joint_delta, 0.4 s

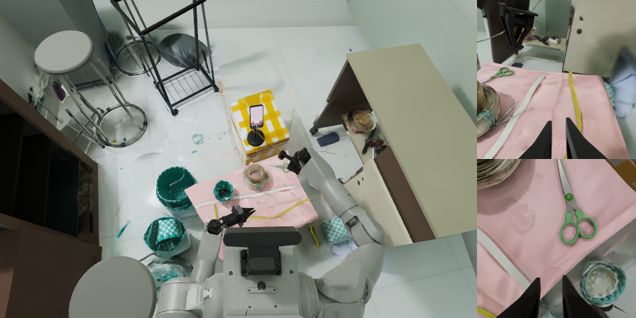R joints -32 -40 47 79 11 -50 61, 617 -244 115, 11 17 -98, 87 -50 1, 19. L joints -24 7 -10 -107 -5 3 52, 376 -18 164, 41 -89 -20, -90 -43 8, 12. Camera 54 50 1511, 41 0 -91, -3 -100 -1

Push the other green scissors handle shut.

R500500499500498502505501 L500500500500500500500501
